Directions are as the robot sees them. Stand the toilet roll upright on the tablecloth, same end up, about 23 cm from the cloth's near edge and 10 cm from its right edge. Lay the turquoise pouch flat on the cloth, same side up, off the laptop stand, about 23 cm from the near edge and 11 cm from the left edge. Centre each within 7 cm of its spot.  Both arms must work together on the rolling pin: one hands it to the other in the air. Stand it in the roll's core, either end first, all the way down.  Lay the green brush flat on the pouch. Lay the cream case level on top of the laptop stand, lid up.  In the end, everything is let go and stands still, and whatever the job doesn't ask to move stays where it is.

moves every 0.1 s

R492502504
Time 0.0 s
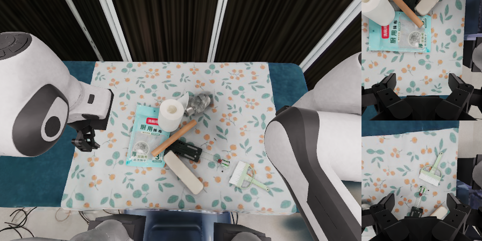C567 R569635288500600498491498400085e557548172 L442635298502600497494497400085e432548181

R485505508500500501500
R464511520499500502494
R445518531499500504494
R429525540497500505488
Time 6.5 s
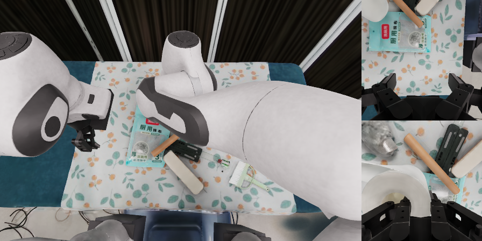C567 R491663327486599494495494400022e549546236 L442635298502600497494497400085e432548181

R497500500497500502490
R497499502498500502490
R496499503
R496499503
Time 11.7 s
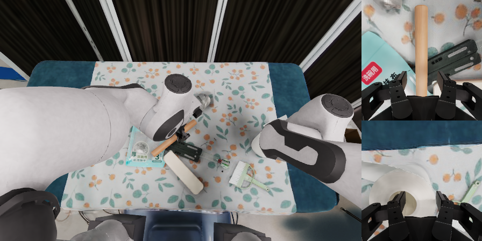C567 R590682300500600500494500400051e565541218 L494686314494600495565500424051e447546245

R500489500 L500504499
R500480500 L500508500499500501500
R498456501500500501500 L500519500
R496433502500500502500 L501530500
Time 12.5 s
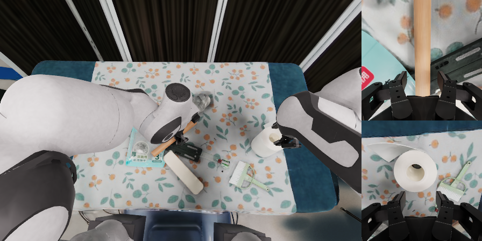C567 R582660304483599501493500400051e563540204 L493697313493600494565500424051e448550254

R443469534503496538500 L505513502
R443473538502496540500 L504505502
R444475542502495540500 L504502502
R445477546502495540500 L503501502
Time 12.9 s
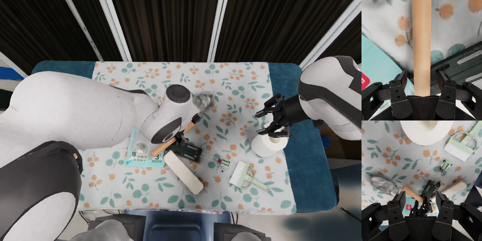C567 R564650311447585502495499400051e566540210 L494699314493600493565499424051e448551257

R450479546502495537500 L503501501
R454480544503495534500 L502501501
R465484537503496526505 L502501500500499501460
R474486530504497520505 L501501500500499501460
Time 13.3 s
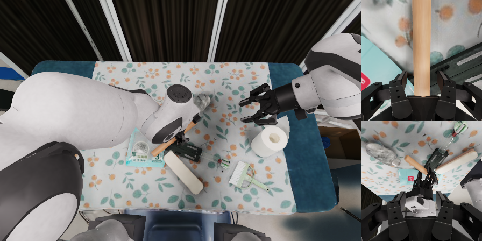C567 R551647320425566499498496400053e566542223 L494699314493600494565500424043e448551257

R484487523504498514505 L501501500499500501460
R490487517505498510500 L500501500499500500465
R494487514505499508500 L499501500499500500475
R495487512505499507500 L499501499499500500475
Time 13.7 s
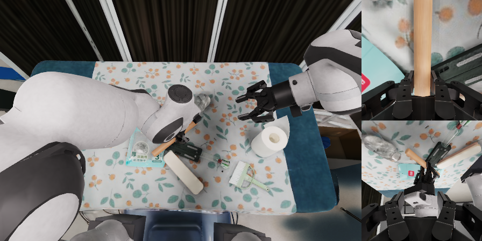C567 R550646322422562498499495400055e566543227 L494699314493600494565500424025e449551257

R495488512505499506500 L499496499499500500475
R494489512505499506500 L499491499
R496492510504500505500 L499471499
R498496507503500503500 L500451499
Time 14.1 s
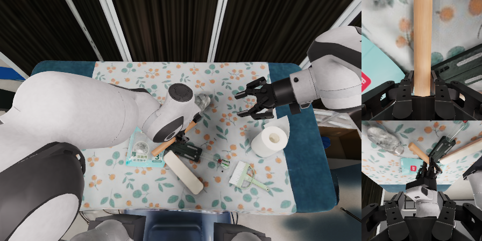C567 R548643324419559500500499400055e566543228 L495698314492599493566500425025e449551255

R500500504 L506439502503506495490
L510432504508512490490
L515441505512520484490
L516453504514525480490
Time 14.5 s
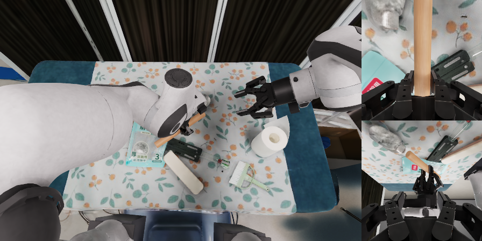C567 R548644325419558500500500400055e567543229 L502682319504600498556496417025e447546246

L517465503515528477490
L513475503514526478490
L507481502511520483490
L508481504510519484490
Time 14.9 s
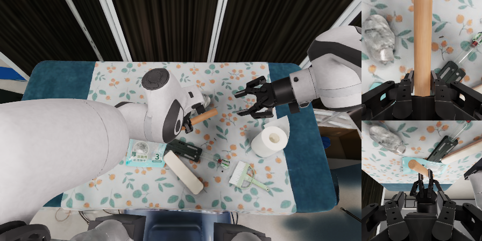C567 R548644325419558500500500400055e567543229 L508676321528596504532495405025e447544240

L505483503508514488490
L511479506509517484490
L515476508508519481490
R499499499 L519474509507521479490
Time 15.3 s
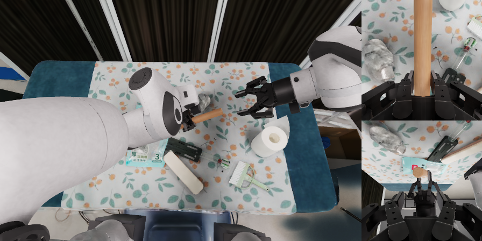C567 R548644325418558500500500400055e567543229 L513672322544590504514497401025e447544240

L515477508505517482490
L511481508504513486490
L507488506503507491490
L504493503502504495490
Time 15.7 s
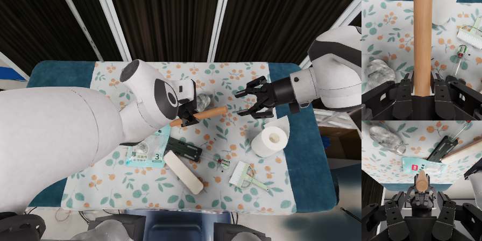C567 R548644325418558500500500400055e567543229 L516668324555584499501499400025e446544241

L503496502502502497490
L502497501501501497490
L501497500501501497490
L501497500501501497490
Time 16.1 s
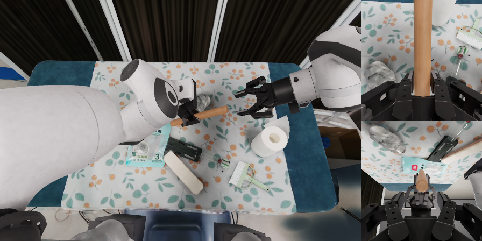C567 R548644325418558500500500400055e567543229 L516667324556583499500499400025e446544241

L500497501
L500497501
L500498500
L500498499
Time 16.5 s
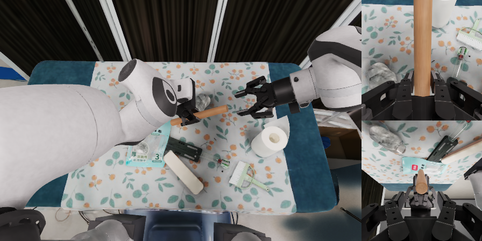C567 R548644325418558500500500400055e567543229 L516667325557582499500499400025e446544241

hold
hold
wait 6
R497503499499500501500
R494505499
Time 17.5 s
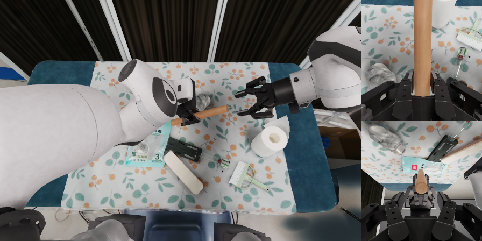C567 R548644324418558500500500400055e567543229 L516667325558582499500499400025e446544241

R487511499500500503500
R480516500500500504500
R475521502500500503500
R473526503
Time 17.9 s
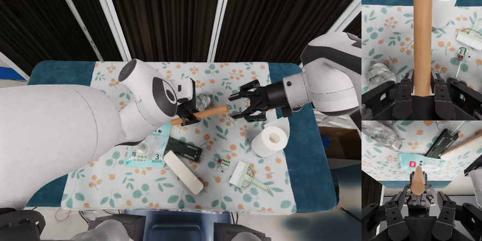C567 R542646323416555500500499400055e566543229 L516667325558582499500499400025e446544241

R474527506
R476527507
R482523508
R487520508
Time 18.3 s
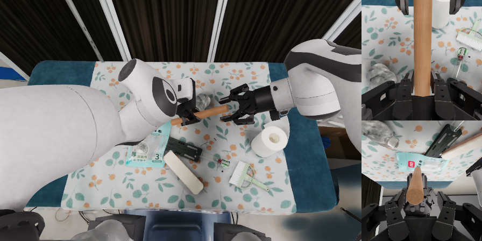C567 R535650322416554499500498400055e565543230 L516666325558582499499500400025e446544241

R494516509
R497513509
R499512509
R499512509
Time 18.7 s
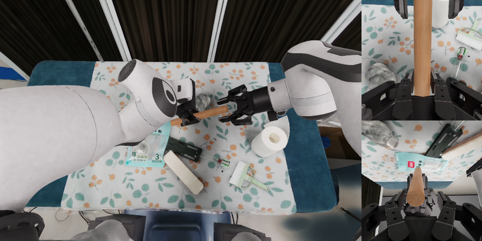C567 R534651322416554499500498400055e564544230 L516667324557582499499499400025e446544241

R499512509502500500460
R499512509502500500460
R499511507501499500460
R500508505500499500460
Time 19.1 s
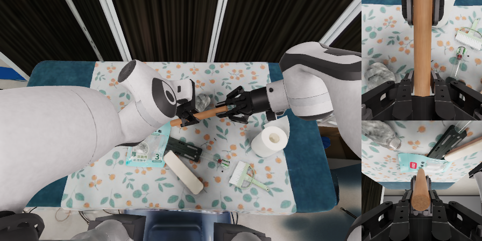C567 R534653323416554501499500400025e564544232 L516667324557582499500499400025e446544240

R500504503499499500475 L501499502
R502503503500499500475 L503497503
R503502502500499499475 L504497502
R503502502 L504497502
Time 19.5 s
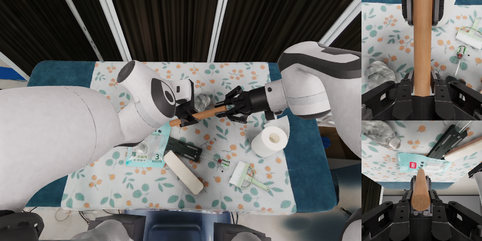C567 R533653324416554500500500400025e564544233 L515667324557582499500499400025e446544240

R503502502 L504497502501500500534
R503503501 L504497501501500500534
R503503500 L504498500501500500534
R502502499 L503499499500500500527
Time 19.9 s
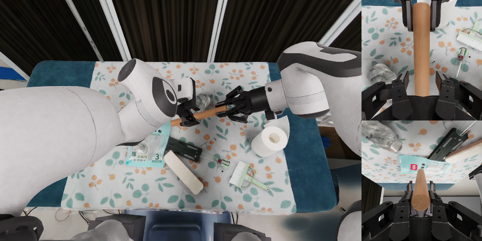C567 R534655325416555500500500400025e564545235 L517665325557582500499501400051e446544240

R499496498 L499503499499500500515
R498492498 L497506499
R498490497 L491499499
R498491496 L486492499
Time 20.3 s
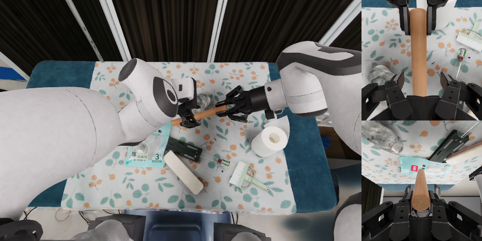C567 R535656326416555500500500400025e564545236 L517665325558582500499501400060e446543239

R506487494 L471476501497498501500
R514483494 L458461502496496502500
R529467492499501497490 L442470508488489505495
R542452491499502494490 L431485513480482508495
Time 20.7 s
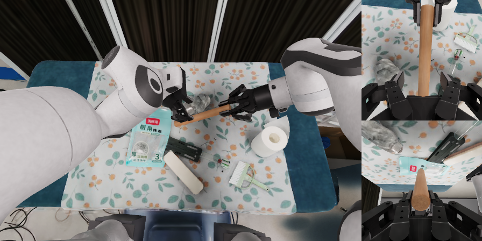C567 R539652325418557498502500400025e565544232 L507656327558582498506493400057e444542234

R551445485499502485490 L425510518472476508490
R554442480500502477490 L425527523466473507494
R554445475500503471490 L428537529463471503490
R552449473501503468490 L432542534461471500495
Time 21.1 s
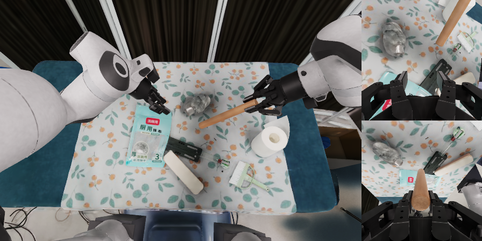C567 R557637320435576497503499400025e566541217 L484659331556582489536464414047e439543239

R553454473501503466490 L435545537462472496491
R553459474501503466490 L436546538462472492495
R554463475501503466490 L437545537465473489491
R554466476502503466490 L438543536466474486495
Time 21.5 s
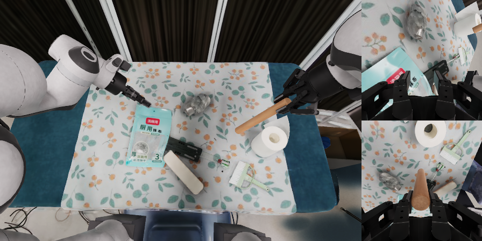C567 R574624313467594498502499400025e564540201 L465669339568570480553434447038e428551257

R550471478501503468490 L441540535469475483491
R546476479501503471490 L445537535472475481495
R533489484501503479490 L452539533476477482493
R522502487501502485490 L458542529479480483500
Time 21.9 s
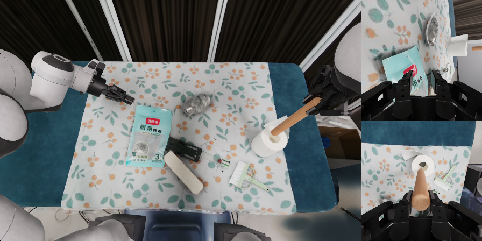C567 R588616308495600500501500400025e562541193 L448678347584551484548414481030e416564271

R512509491500502492490 L473548521485487488500
R505511493500502495490 L485553515491493493500
R502509495500502497490 L495548510495497496500
R501506496 L500540507497499498500
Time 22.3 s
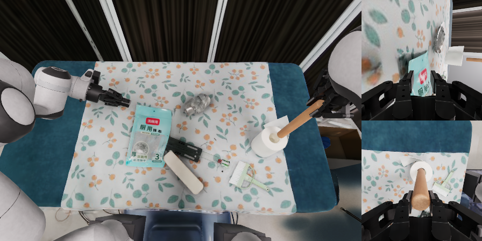C567 R590617307499600499501499400025e561541192 L443691350590542487542409493028e408576279

R501505496 L499529506
R501504496 L498522506
R500504496 L498516506
R500502496 L498514505
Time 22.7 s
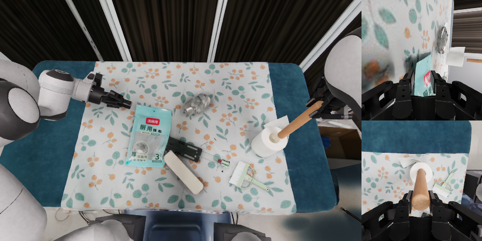C567 R590618307500600499500499400025e560541192 L443694351590541487541409494028e408579281

R499500497 L498513504
R499499498 L498513503
L498512503
L498510502
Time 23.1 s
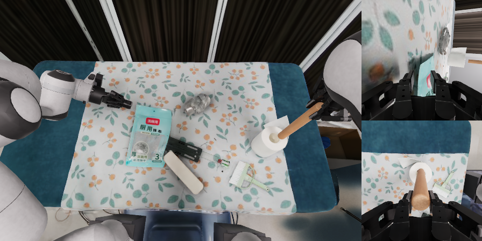C567 R590618306501600500500500400025e560542190 L443697352590542487541409494028e407580282

L498506501
L498502500
hold
L499498499
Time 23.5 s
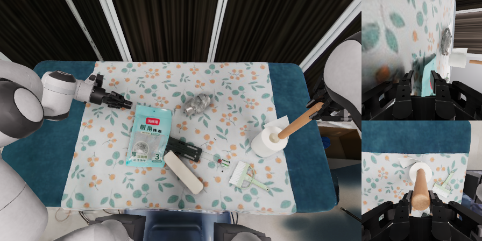C567 R590618306501600500500500400025e560542190 L442698352590542488541409494028e407582283

L499497498
L500498497
L500498497
L500497497
L500497497
L500497497
L500497497
R500503501500500501490 L502497497
R500504502500500502490 L504498496
R499510502501500504490 L509499494
R498515502501500505490 L513499492499499500500
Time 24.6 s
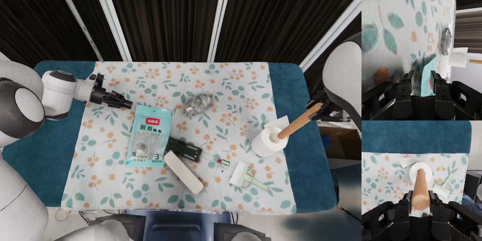C567 R590619306501600500499500400025e560542190 L443698352590542487541409494028e408582283

R498522502501500505490 L516500491
R497526502500500505490 L519500492
R496530503500500505490 L520499495500497500500
R496533503500499505490 L521499497501497500500
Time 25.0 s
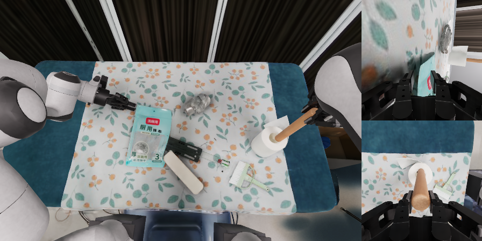C567 R591625305500600500499500400025e560542190 L448698350590542486541409494028e410580283

R496537504500499505490 L521499498501497500500
R496547504500499505490 L519499498501497500500
R496559503500499505490 L515499499501497500500
R496571502499499505490 L512499499501497500500
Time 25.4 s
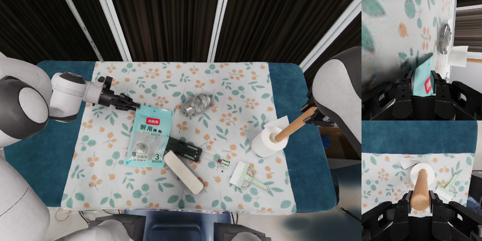C567 R591626307501600503499503400026e560542190 L452698349590542486542409494028e411579283

R495580499498499505490 L508498500501497500500
R494590496496499506490 L505498501501497500500
R494595494495499506490 L504498501501497500500
R494600493495499506490 L504499501500497500500
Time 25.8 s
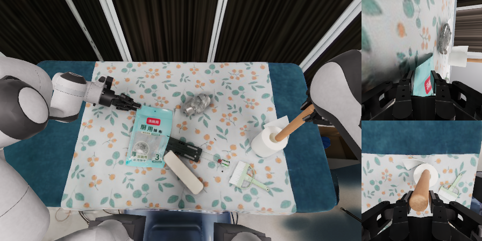C567 R591626308502600506499506400027e560542190 L453698349589542486542409494028e412579282

R494601492495499506490 L504499501500497500472
R494603492494499506490 L504499501500497500472
R494603491494499506490 L502498500500498499472
R494603491494500506490 L501498500500499499487
